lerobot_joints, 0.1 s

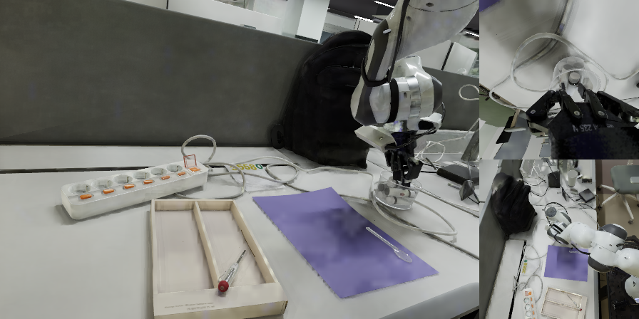R joints -6 59 -37 -91 17 145 69, 531 -481 66, -14 -34 -93, 94 -35 -1, 38. Camera 78 330 350, 80 -48 -36, -45 -88 18
{"j1.pos": -5.6, "j2.pos": 58.7, "j3.pos": -37.0, "j4.pos": -90.7, "j5.pos": 17.0, "j6.pos": 144.6, "j7.pos": 69.3, "grip.pos": 43}

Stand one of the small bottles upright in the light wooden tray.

{"j1.pos": -5.5, "j2.pos": 59.1, "j3.pos": -37.2, "j4.pos": -90.4, "j5.pos": 16.8, "j6.pos": 144.5, "j7.pos": 70.3, "grip.pos": 0}
